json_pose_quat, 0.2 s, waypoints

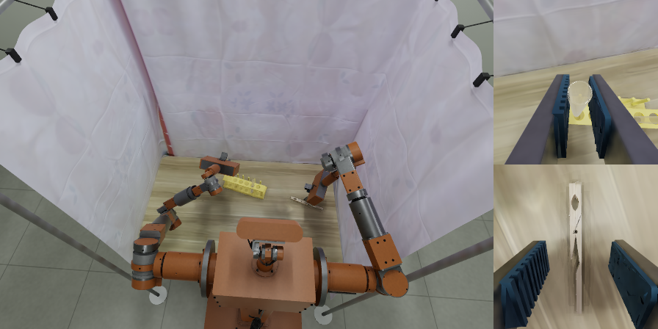R 473 -236 89, 9 26 -96, 94 -33 -1, 44. L 547 180 249, 69 -15 -70, -21 -98 1, 13. Camera -196 43 1368, 55 3 -84, 7 -100 1
{"right": {"position": [0.473, -0.236, 0.089], "rotation": [0.083, -0.809, -0.571, -0.112], "gripper": 0.044}, "left": {"position": [0.547, 0.180, 0.249], "rotation": [0.043, 0.918, -0.096, 0.383], "gripper": 0.013}}

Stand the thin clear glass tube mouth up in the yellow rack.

{"right": {"rotation": [0.083, -0.809, -0.572, -0.112]}, "left": {"position": [0.547, 0.180, 0.245], "rotation": [0.044, 0.918, -0.096, 0.383], "gripper": 0.000}}
